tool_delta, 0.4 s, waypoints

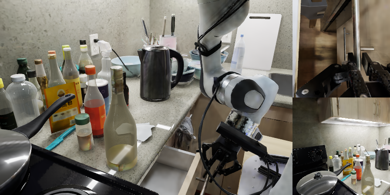R 198 502 513, -47 85 -24, -83 -34 44, 19. Camera 422, 0 41 91, 100 0 0

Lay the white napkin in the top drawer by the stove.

R493512450500500500508
